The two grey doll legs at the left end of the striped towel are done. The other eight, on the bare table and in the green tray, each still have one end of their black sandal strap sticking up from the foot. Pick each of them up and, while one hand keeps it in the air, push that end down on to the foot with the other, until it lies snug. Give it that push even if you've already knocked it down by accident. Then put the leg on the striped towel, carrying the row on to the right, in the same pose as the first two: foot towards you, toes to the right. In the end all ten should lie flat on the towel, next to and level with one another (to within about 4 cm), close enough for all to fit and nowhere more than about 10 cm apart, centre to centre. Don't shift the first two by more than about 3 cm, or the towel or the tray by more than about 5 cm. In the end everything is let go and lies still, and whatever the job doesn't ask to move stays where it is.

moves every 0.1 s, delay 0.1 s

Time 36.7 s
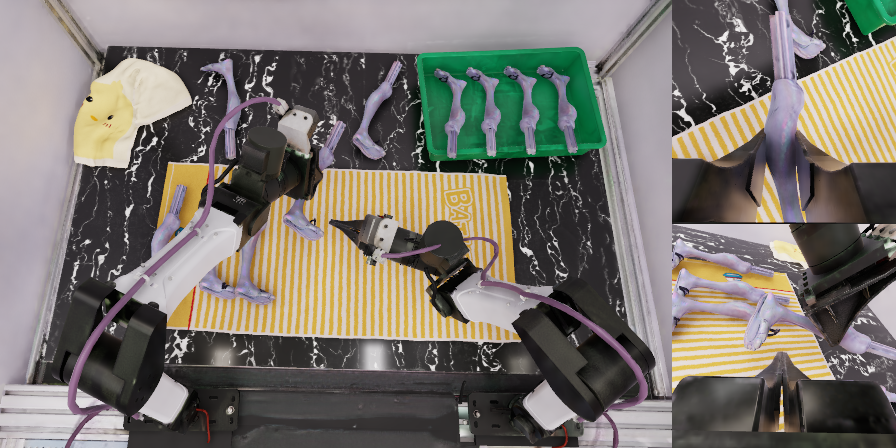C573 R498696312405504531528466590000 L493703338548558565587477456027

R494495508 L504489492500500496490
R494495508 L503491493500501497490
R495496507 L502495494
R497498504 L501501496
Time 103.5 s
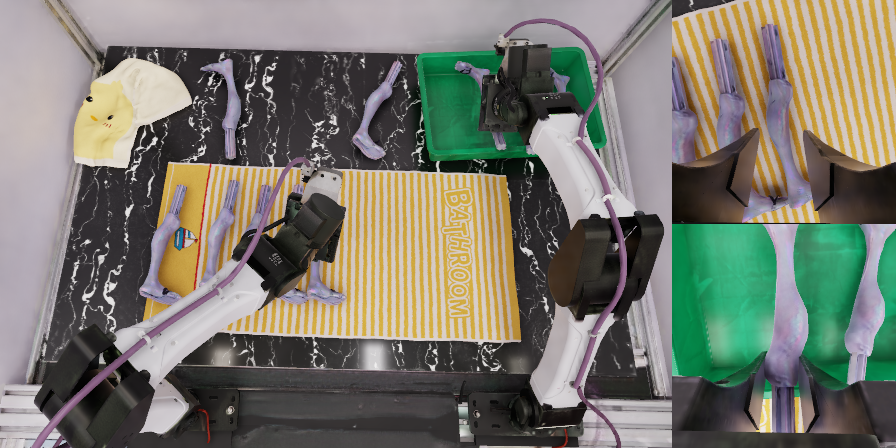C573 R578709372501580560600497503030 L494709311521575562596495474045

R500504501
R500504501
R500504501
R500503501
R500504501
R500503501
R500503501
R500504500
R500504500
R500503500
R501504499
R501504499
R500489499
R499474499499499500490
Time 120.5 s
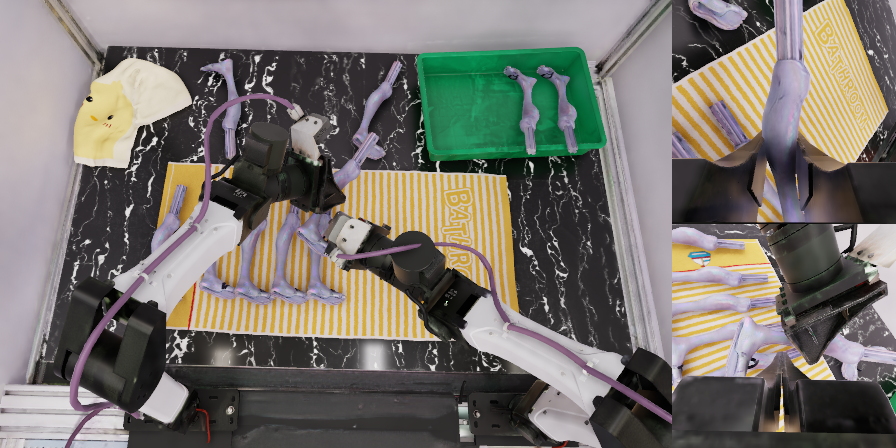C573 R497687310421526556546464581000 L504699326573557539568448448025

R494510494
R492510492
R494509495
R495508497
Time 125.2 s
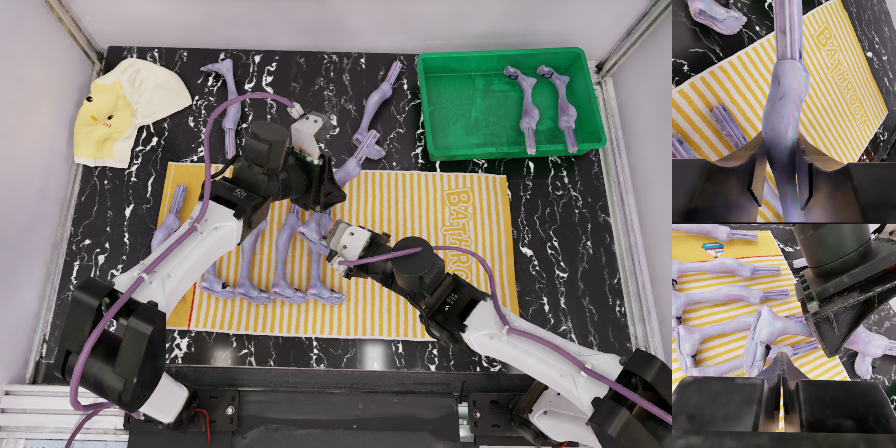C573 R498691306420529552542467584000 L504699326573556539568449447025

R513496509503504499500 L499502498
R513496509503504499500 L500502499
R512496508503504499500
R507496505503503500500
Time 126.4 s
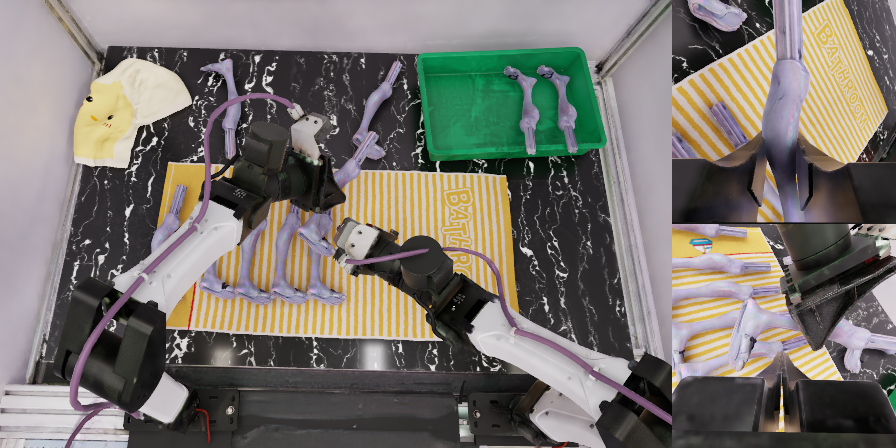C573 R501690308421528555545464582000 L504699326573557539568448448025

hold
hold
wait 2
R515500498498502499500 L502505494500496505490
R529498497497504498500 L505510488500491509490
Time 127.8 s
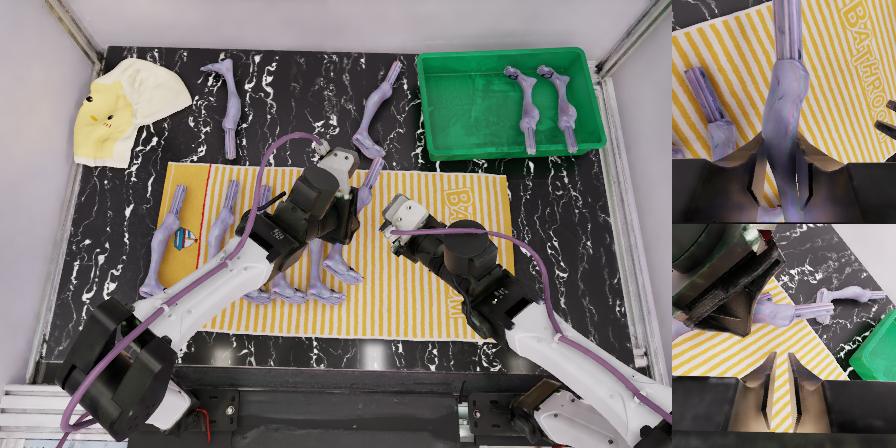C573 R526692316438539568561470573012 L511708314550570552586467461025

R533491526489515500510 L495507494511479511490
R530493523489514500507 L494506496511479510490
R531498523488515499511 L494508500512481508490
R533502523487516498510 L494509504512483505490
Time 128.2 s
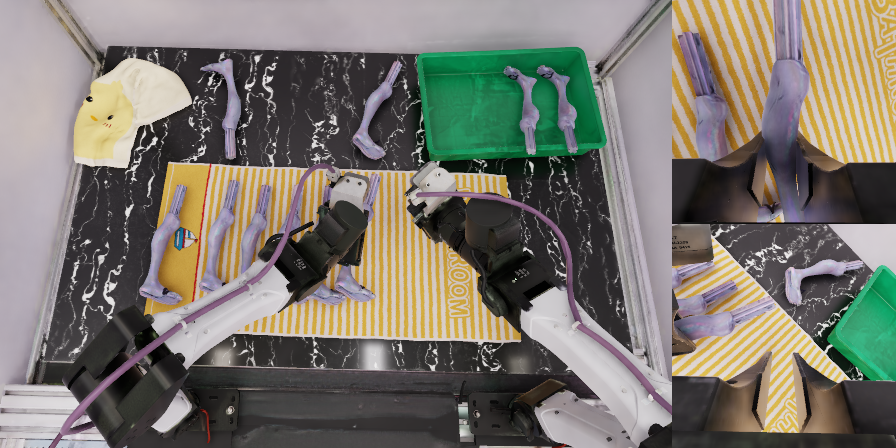C573 R537689325448543574572474565025 L512712308536571561593478470025

R532502522487516498507 L492513506511484505490
R533499523487516499510 L492520506509487504490
R534497524487517500510 L493524507507490503490
R532498522488516500508 L493524508506492502490
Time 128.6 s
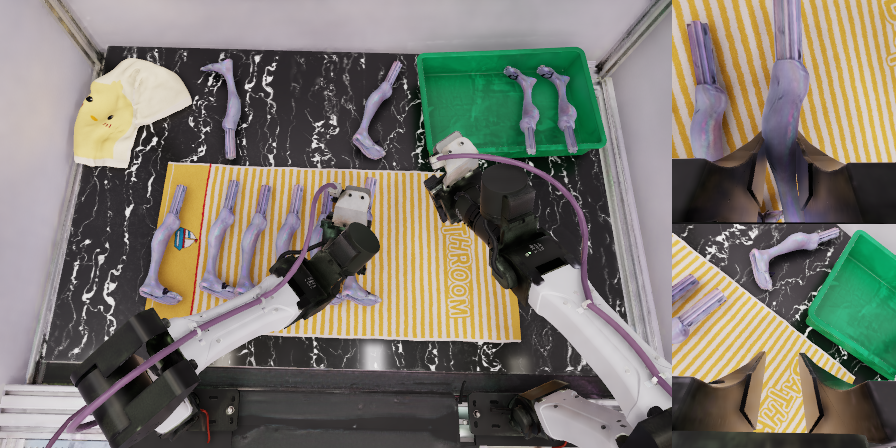C573 R548689333461551577581479555041 L512717307529567568596483477025

R534499523487517500511 L494520508505493502490
R534499522487517500510 L496513508505494501490
R532498521488516500507 L497509508504495501490
R534497522488517500510 L496507506504495501490
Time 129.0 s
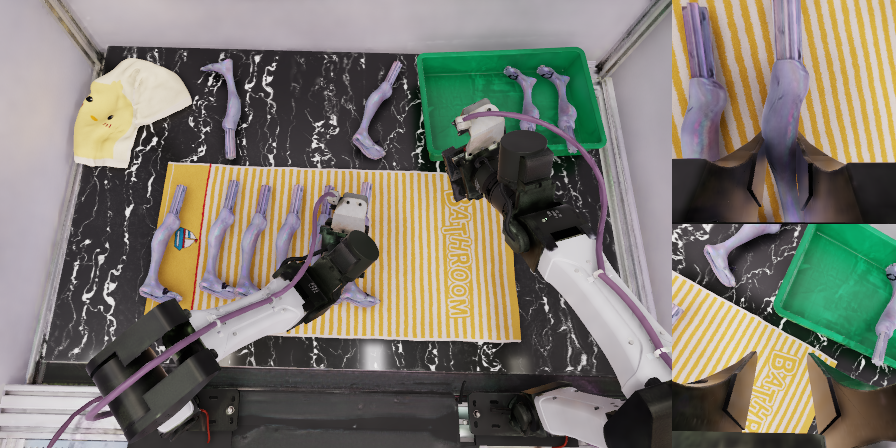C573 R559687341475558577589484542051 L511722308527566570596483478025

R534498521487517500509 L495507506503496502490
R533498521488517501507 L494506505503496502490
R535500521488517501500 L494506504502496503490
R536502519487518501500 L494506504502496503490
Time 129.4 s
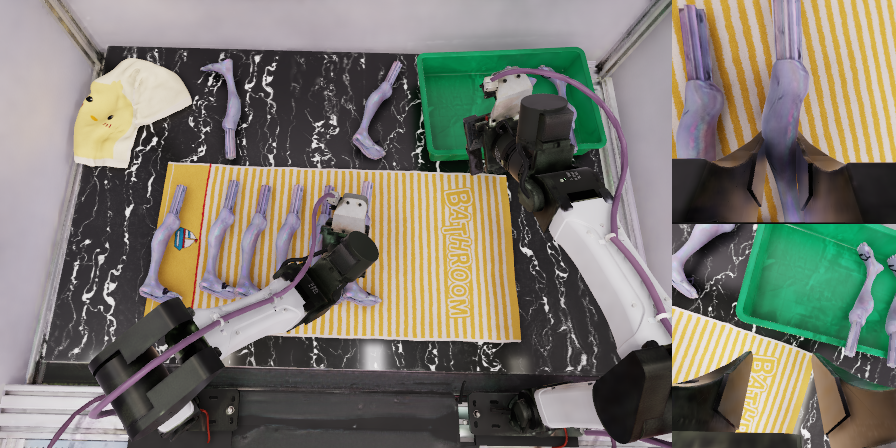C573 R569686350487564576595487528061 L512722308528565570596482478025

R535502519488517501500 L493506504502496503490
R536503520488518500500 L494505503502496503490
R537505518488518500500 L496503502502497502490
R536506518488518500500 L496502502501497502490
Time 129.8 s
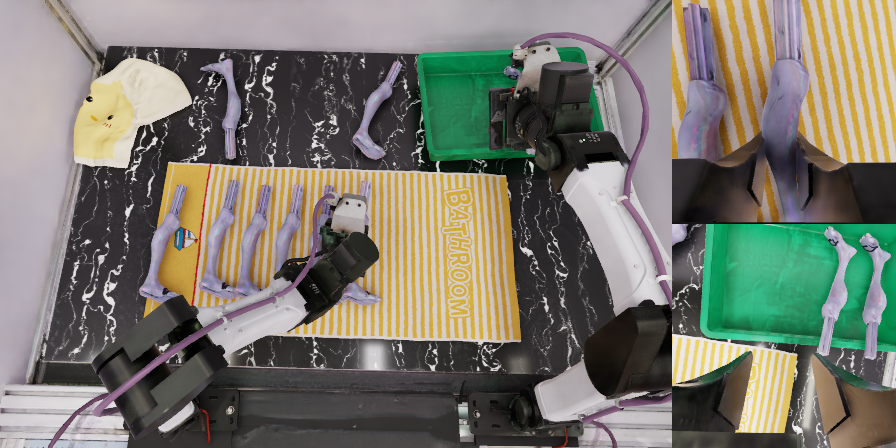C573 R581686358499570571599489513061 L511723309526565572597483480025

R536510516488517500500 L496502502
R532513511489516500500 L496502501
R528514507490514501500 L497501501
R521512504491511501500 L498501501
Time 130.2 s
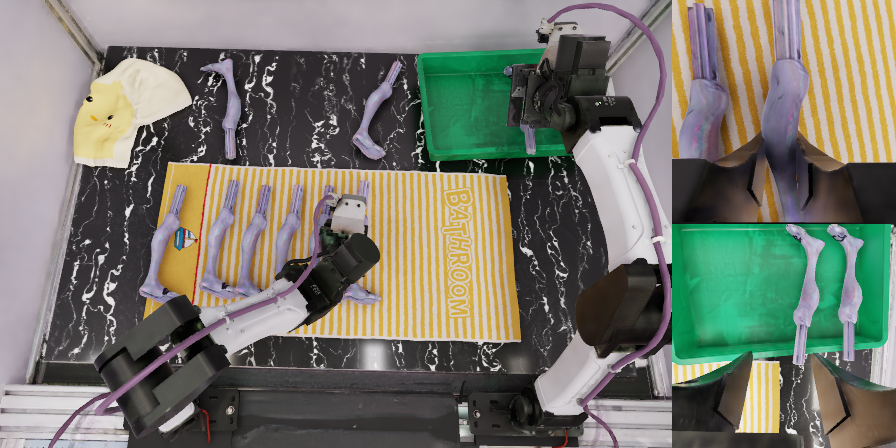C573 R591689365509575566599489499061 L511723309524564573597484482025

R515511502493508501500 L498501500
R511510501495506500500
R508511500495505500500
R507509501496504500500
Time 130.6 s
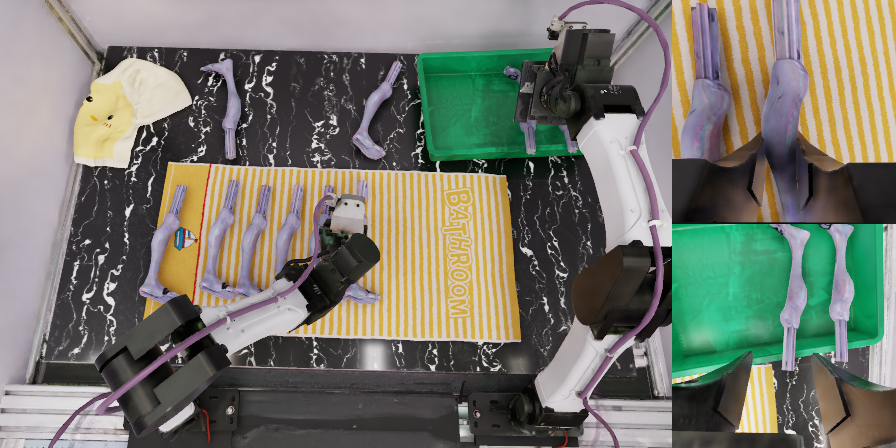C573 R595692366512578562599490494061 L511724309523564573597484483025

R506509502497504500500
R507507501497504500500
R507506502498504500500
R506506503498504500500
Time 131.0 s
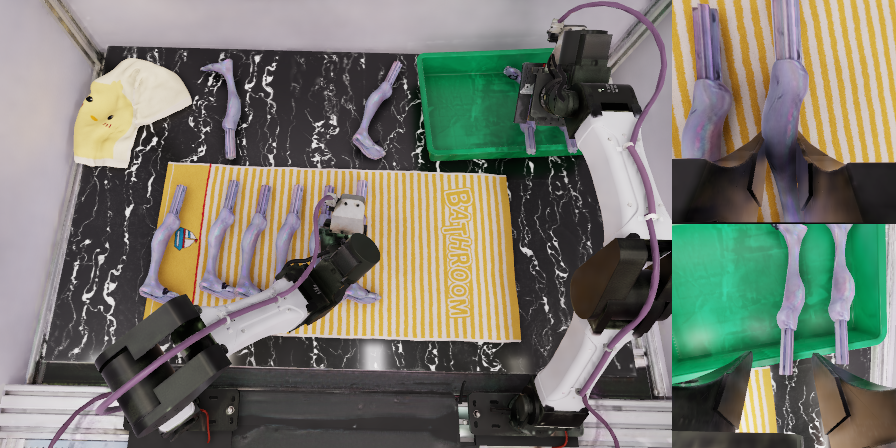C573 R596695367513579560599490492061 L510724310523564573597484483025

R505504502498503500500
R504501502
R502498501
R502496501
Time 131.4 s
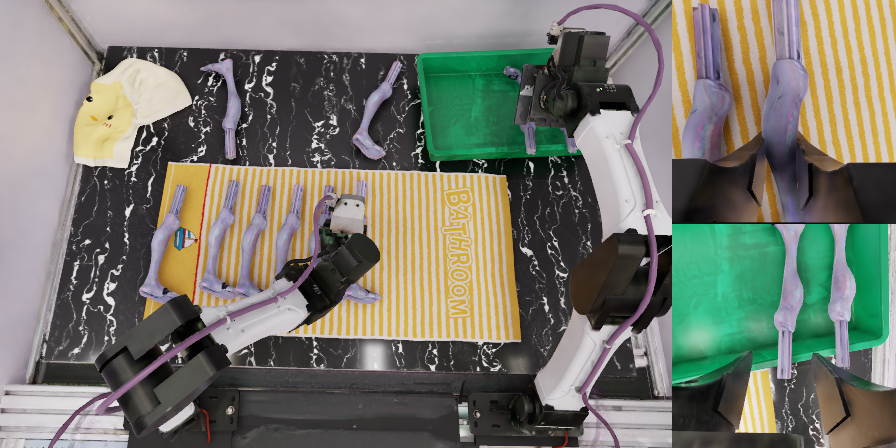C573 R597697367514580559599489491061 L510724309523564573597484483025

R502496501
R502497501
R502499500
R501502497
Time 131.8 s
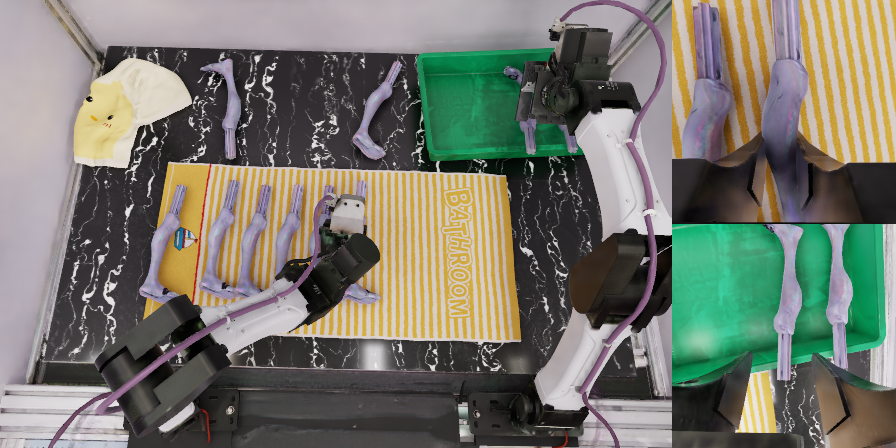C573 R598695368514579560599490490061 L510724309523564573597485483025

R501503496
R501502497
hold
hold
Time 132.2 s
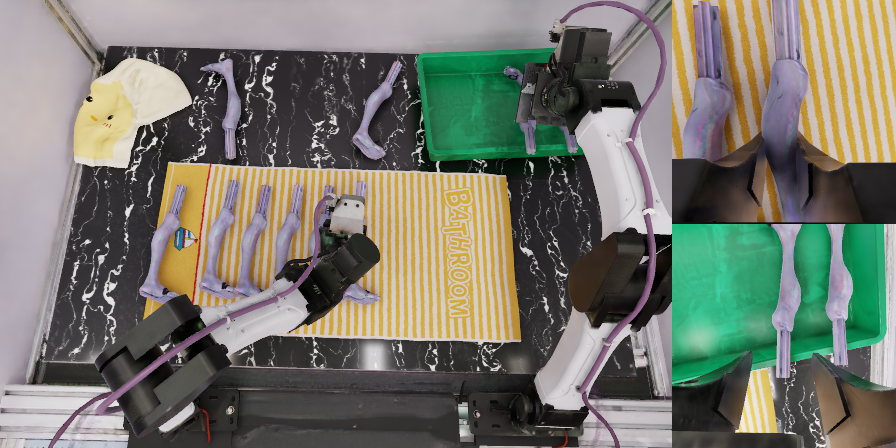C573 R598697367515580558599489489061 L510724309523565573597485483025

hold
hold
hold
L502499500
L502499500
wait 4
L501499501
L501498501
L501499501
L502499500
L502499501501500499521
L501498501501500499521
L501498501501500499520
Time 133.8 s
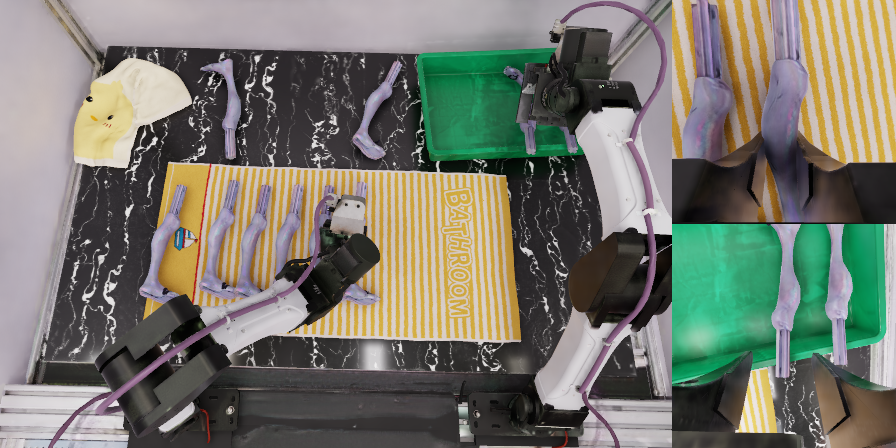C573 R598697367515580558599489489061 L510724309523565572597486482043

L501499501
L501498501
L501498501
L501499501
R501514506500501499492 L499486496
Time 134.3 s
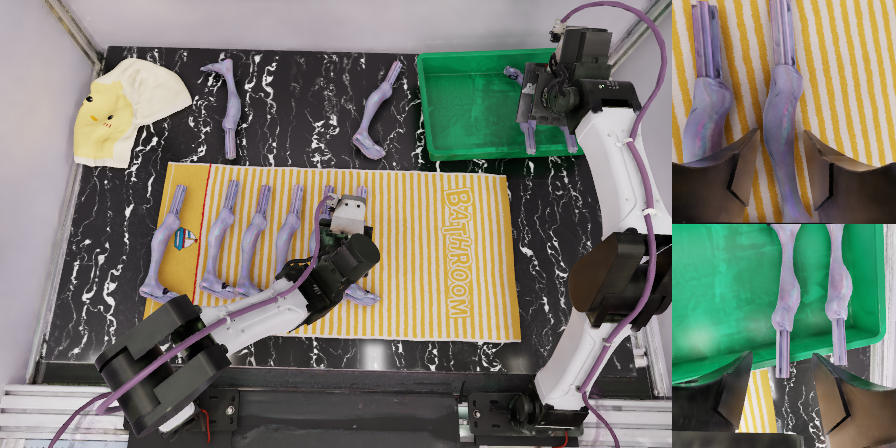C573 R598697367515580558599489489061 L510724309523565573597486482045

R503527511500502498492 L496473491
R504536514500502497494 L493466488
R505550513498502497500 L492463486
R506558511497502497500 L491468486
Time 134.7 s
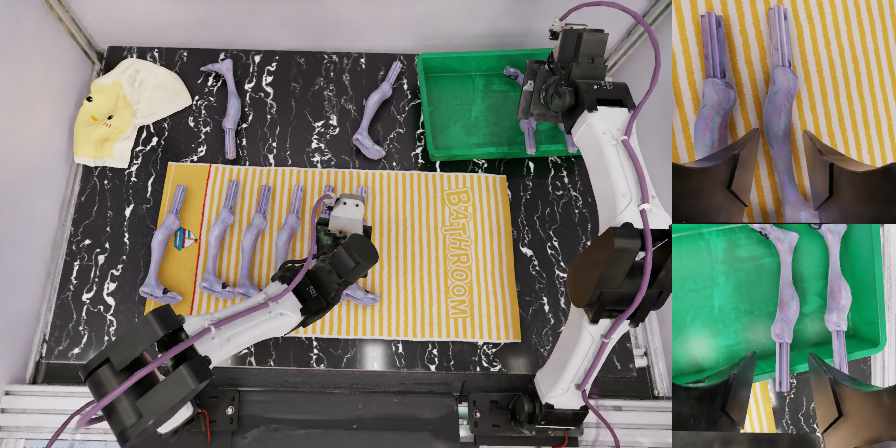C573 R599701372517578561599488488053 L510716307526563573597484481045

R504547506496501498500 L492483490498499502500
R505541504497501498500 L493491493498498502500
R506535503 L495495496498498502500
R507532503 L496496497
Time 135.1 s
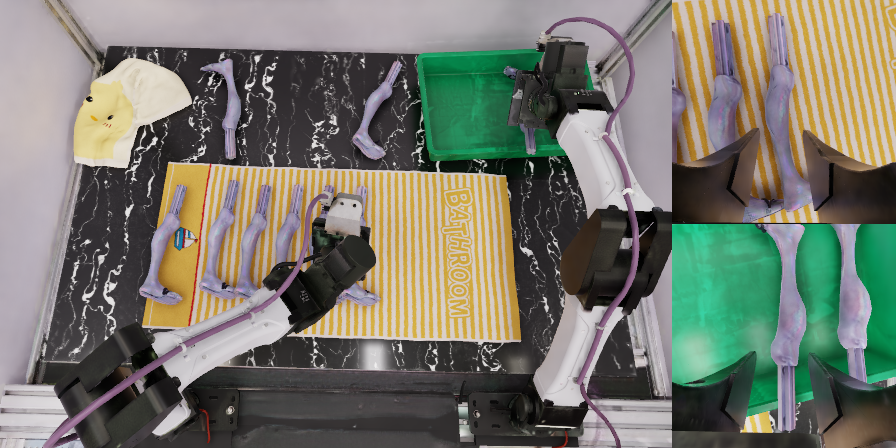C573 R600711375518578560598487487053 L508713305525564572597485480045

R507535501 L498495498
R505531497496500499500 L499494499
R503526494496500499500 L499494499
R501519493496499499500 L499493500
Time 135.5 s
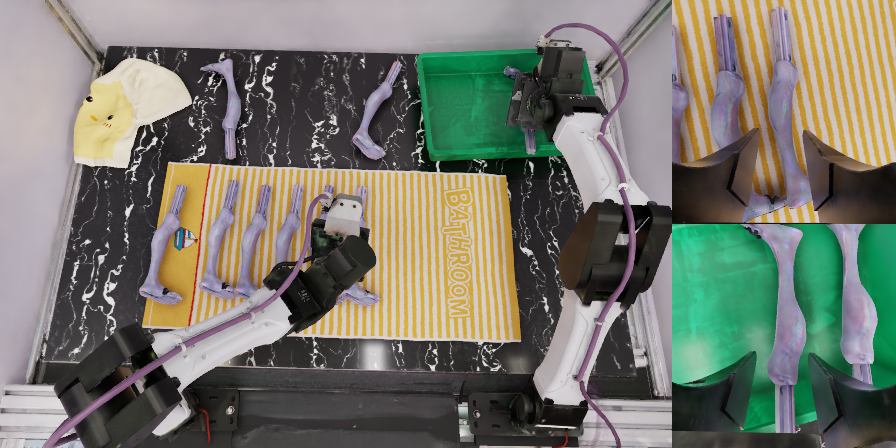C573 R601716377519577560598487486053 L508713305524565572597486480045

R501517494496499499500 L499494500
R501516493496499499500 L499496501
R501516492495500499500
R501516492496500500500
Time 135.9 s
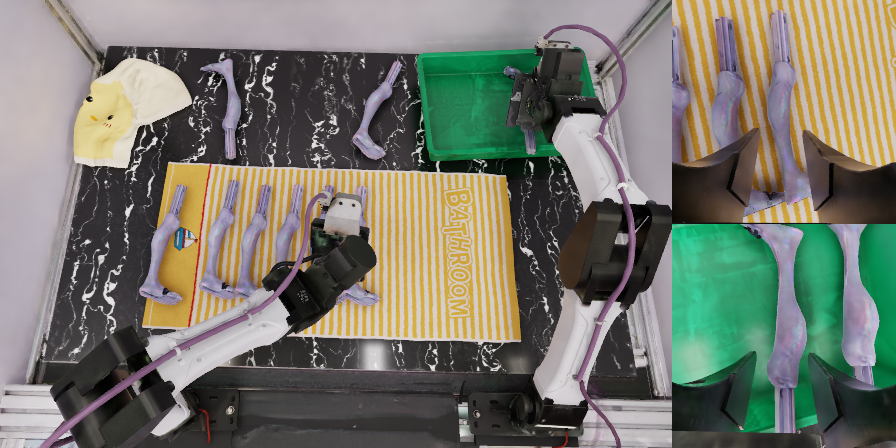C573 R601717376519577560598487486053 L508711305524565572597485481045

R501513494496500500500
R501508495497500500460
R501502499499500500460
R500499500500500500460
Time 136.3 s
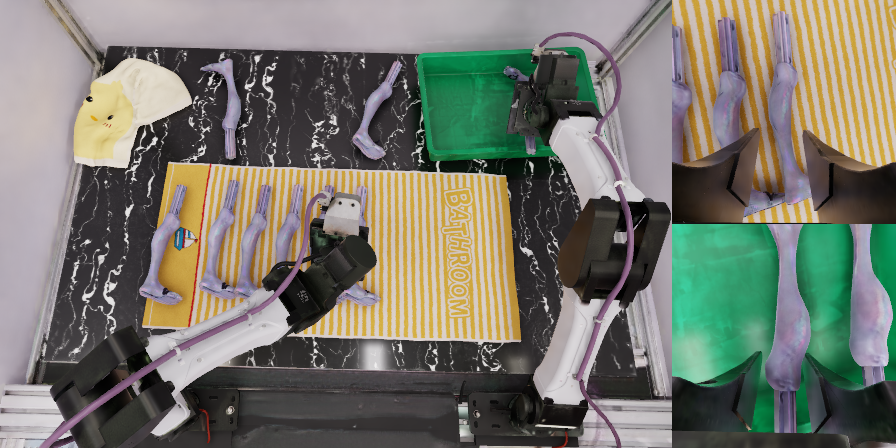C573 R602720375519579558598486487031 L508711305523565572597485482045

R500498500500500500470
R500498500500500500471
R500498500500500500471
R500487500
R500476500
R500462501
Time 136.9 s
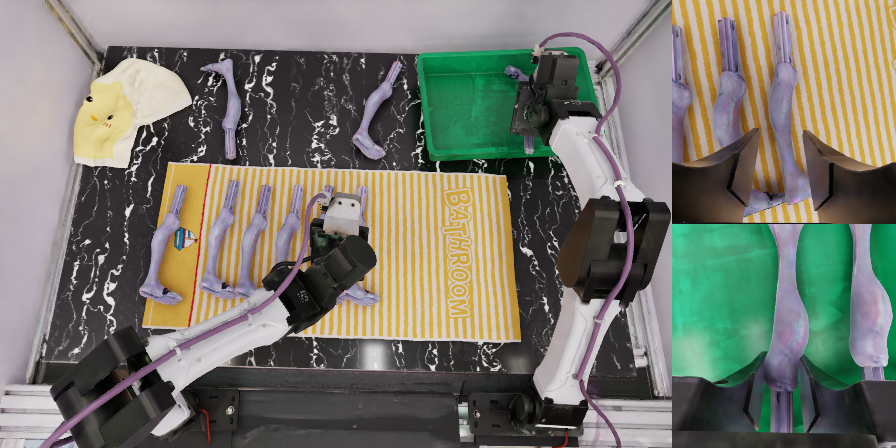C573 R602720374519580557598486487030 L508711305523565572597485482045

R500448504
R500448506503500500490
R499446504503499500490
R498451498500498500490
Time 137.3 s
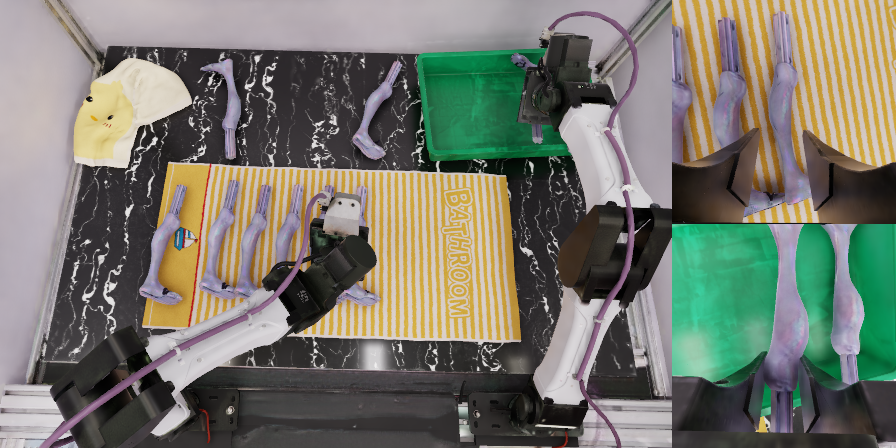C573 R602708376519579558598486487030 L508711305523565572597485482045

R497454496500497500490
R490457495500492501490
R483466491498487501490
R474476486496480502490
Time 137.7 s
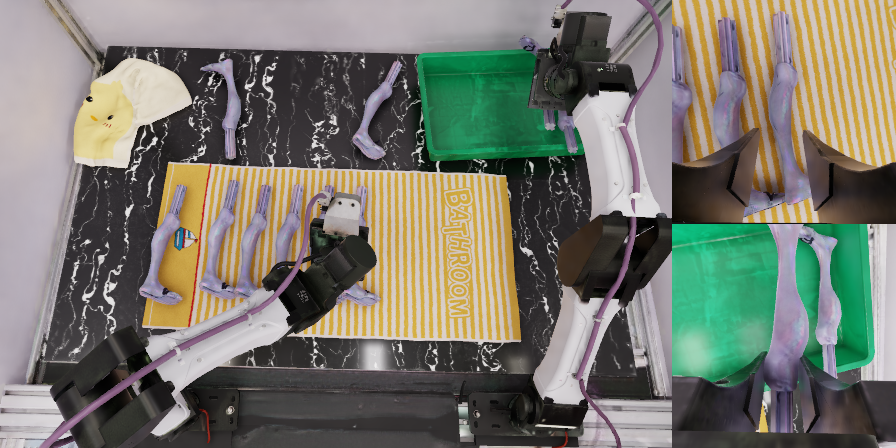C573 R602697375518580558598485490030 L508711305523565572597485482045

R466478486497475502490
R462481485498471502490
R457478483500469503490
R454474481502468503490
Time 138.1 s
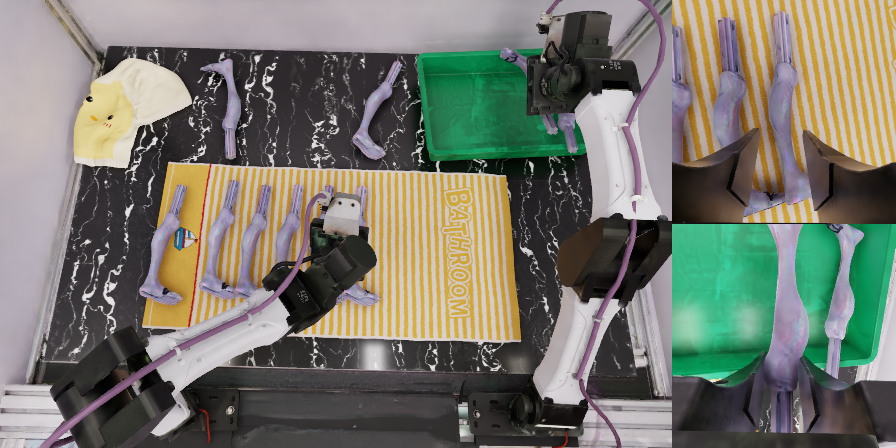C573 R596699371505585552598486512030 L508711305523565572597485482045

R453468482504467504490
R454466484506467504490 L498498503498502501500
R455469485506467504490 L496497505497503502500
R455474483505467504490 L492493509494507503500
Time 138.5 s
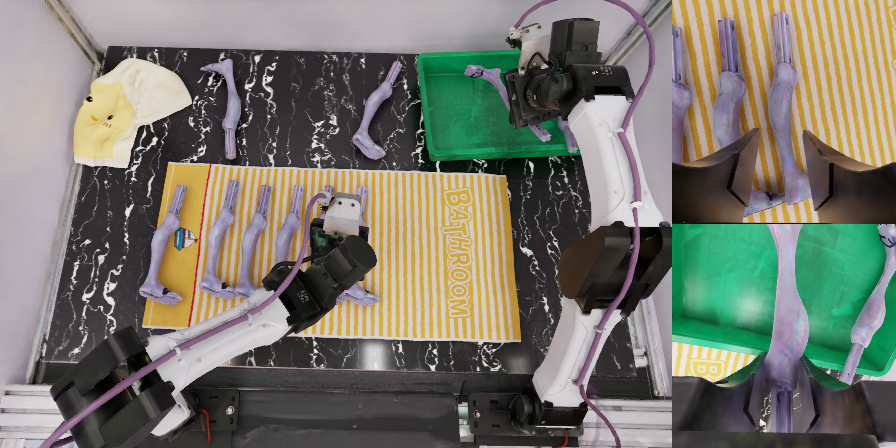C573 R586697366489586549591489539030 L508710305524565572597485481045

R454477482505467504490 L487491512490510505500
R454478481505467505490 L481490513488513506500
R454477479505467505490 L480489510486516506500
R454476479505466506490 L480490504485519505500
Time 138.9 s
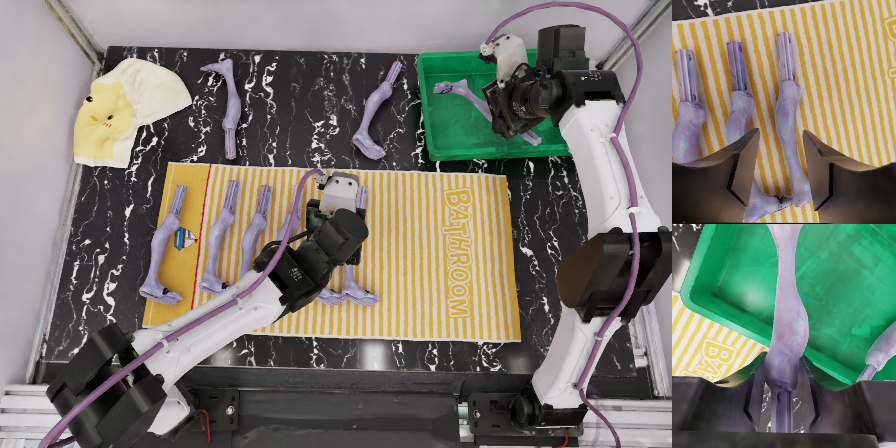C573 R576697362475587543577491563030 L505705312527569567596485477045

R454476479506466507490 L480491500484521504500
R453477478506466507490 L481490498484521502500
R453479476505466508490 L482489496484522501500
R452479475506467508490 L484490495485523499500
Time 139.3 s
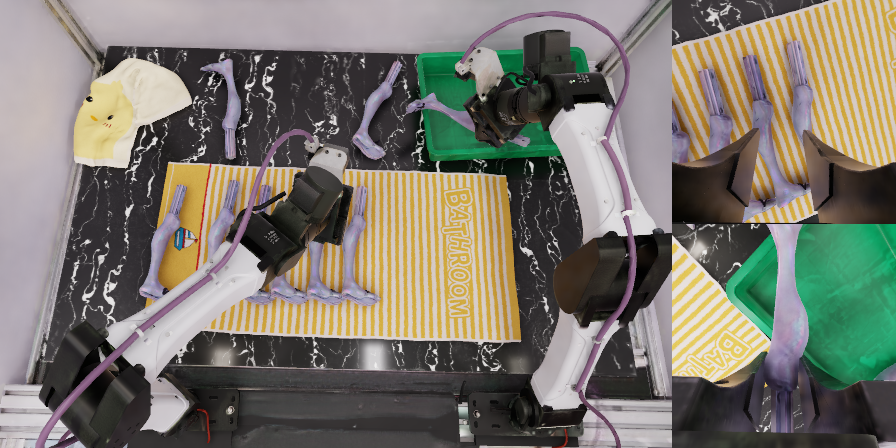C573 R566697358462586535557492582030 L499698317534575556593484466045

R451479474506467509490 L485491494485523497500
R452480473506467510490 L487491493486523495500
R452479474506466510490 L488490492487523493500
R452479473506467511490 L491488492488522490500
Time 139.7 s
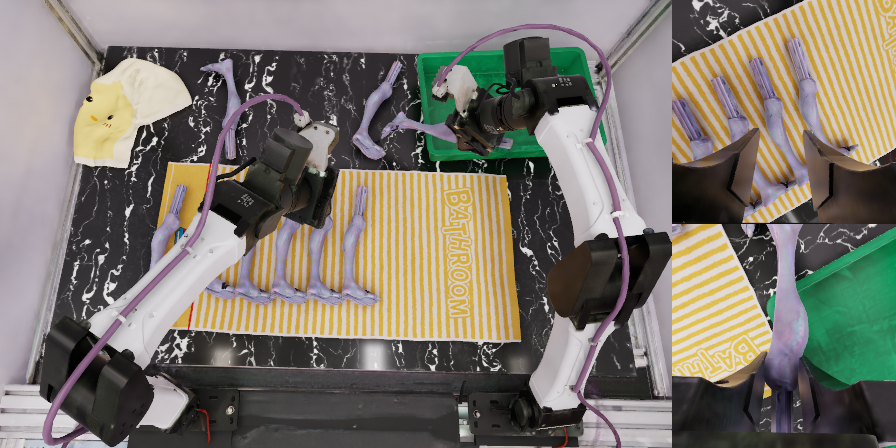C573 R556698353451584524533492594030 L494693320544578544586477454045

R451481472505467512490 L493487492489522488500
R450482473505467513490 L495487494491521487500
R450484472504467513490 L497487494492521486500
R450485473504467514490 L498487495493520484505
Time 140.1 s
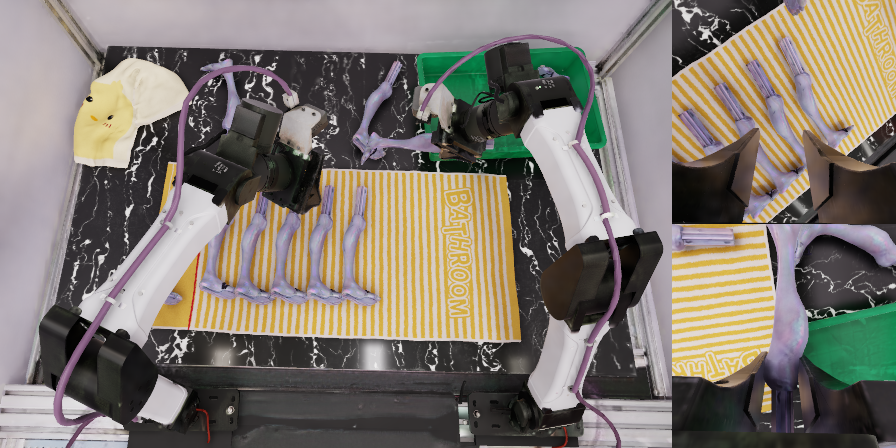C573 R546697347442581512506490599030 L490689322556576532576467444045

R449488474504468515490 L499487496494520483505
R449491473503468515490 L500487498495519481500
R449493472502469516490 L501487499496518481500
R448492471502469517490 L503488500497517480500
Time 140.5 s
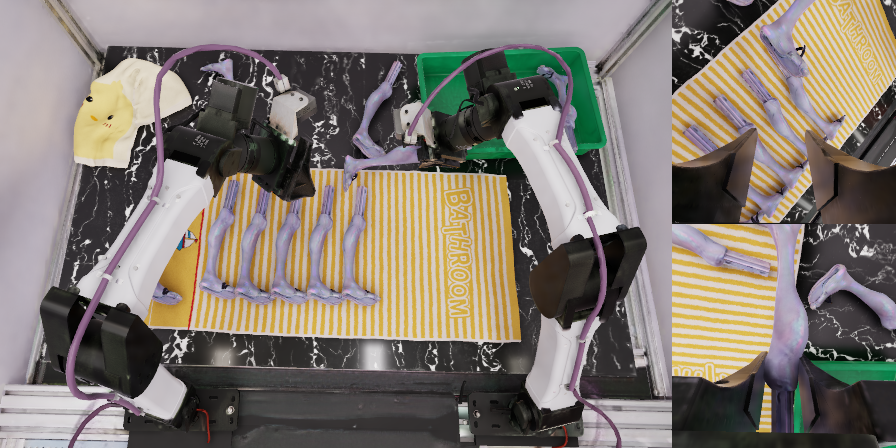C573 R534698343435576498479485597030 L489686326569569523564457436049

R449491470502469518490 L504489501498517479500
R451490470501471518490 L509493501498515481500
R454489471500474518490 L513497500498512484500
R461488473499479516490 L515498497498510486500
